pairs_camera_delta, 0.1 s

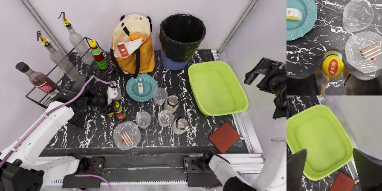R 460 -71 517, 33 -56 76, 93 32 -17, 86. L -131 53 659, 76 14 63, 21 87 -45, 35. Camera 780, -2 -43 -90

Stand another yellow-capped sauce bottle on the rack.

R: position x=+0 y=+0 z=+0 rotation rx=+0.1 ry=+0.0 rz=+0.0 | L: position x=+1 y=-1 z=-2 rotation rx=+0.3 ry=+0.8 rz=+0.2 grip=-35
